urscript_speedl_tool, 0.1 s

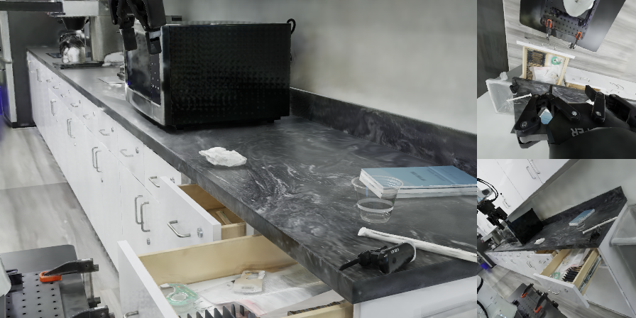R -162 71 1017, 12 99 11, -61 -2 79, 79. Camera 399, 0 25 97, 100 0 0

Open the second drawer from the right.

speedl(in_tool([-0.062, 0.089, 0.103, 0.07, -0.03, -0.31]), a=5)
rq_move(33)
